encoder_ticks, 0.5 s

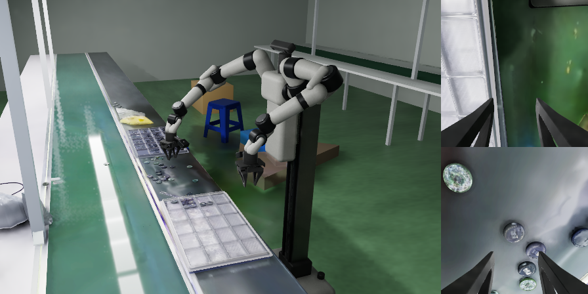R joints -57 45 -71 -79 -18 -3 -61, 472 -237 59, 1 1 -100, 88 48 1, 42. L joints -62 90 -82 -121 -5 19 -54, 301 332 131, 0 0 -100, -100 5 0, 40. Camera 939 1685 828, -33 -88 -34, -93 36 0
1401,2561,1236,1155,1838,2009,1355,42,1343,3077,1111,667,1997,2264,1439,40

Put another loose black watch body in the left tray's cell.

1430,2534,1242,1198,1799,1974,1370,43,1343,3077,1111,667,1997,2264,1439,42
